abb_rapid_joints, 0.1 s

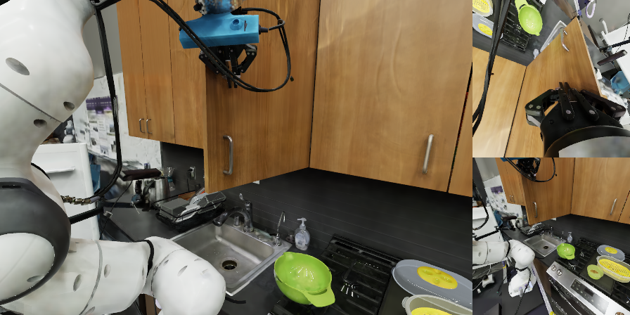R joints 20 -59 -11 -102 17 80 -31, 186 71 791, 44 52 -73, -77 63 -2, 10. Camera -97 -447 722, 48 85 -20, 87 -49 0
MoveAbsJ [20.4,-59.4,-10.8,-102.4,17.0,80.2,-31.4], vmax, fine, tool0;
g_MoveTo 10.1;

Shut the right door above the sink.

MoveAbsJ [20.9,-56.0,-7.9,-102.0,19.7,83.1,-29.8], vmax, fine, tool0;
g_MoveTo 9.7;
